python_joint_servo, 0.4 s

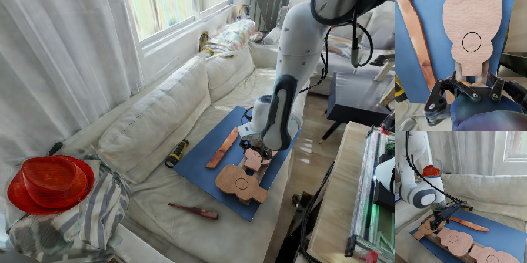R joints -5 60 0 -127 -4 188 -92, 440 -34 135, 3 0 -100, -100 1 -3, 89. Camera 261 548 856, 49 -54 -68, -78 -62 -7
arm.servo_j([-0.091, 1.045, -0.004, -2.223, -0.066, 3.288, -1.606])
arm.gripper.move(0.089)

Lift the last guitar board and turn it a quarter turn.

arm.servo_j([-0.015, 0.940, 0.042, -2.372, 0.150, 3.307, -1.341])
